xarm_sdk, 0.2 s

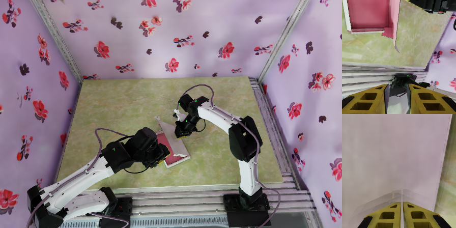R 299 -14 92, -21 44 -87, 32 -81 -49, 0. L 153 51 221, 24 -62 -74, 38 -65 66, 20. Camera -150 43 986, 55 -2 -84, -3 -100 1
right.set_servo_cartesian([299.0, -13.9, 92.1, -150.9, 1.9, 22.4])
right.set_gripper_position(0)
left.set_servo_cartesian([152.6, 51.2, 220.8, 138.3, 4.5, 26.3])
left.set_gripper_position(187)

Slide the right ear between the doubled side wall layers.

right.set_servo_cartesian([300.3, -13.0, 104.9, -149.9, 0.3, 22.4])
left.set_servo_cartesian([159.0, 45.9, 196.2, 141.4, 8.9, 33.1])
left.set_gripper_position(183)
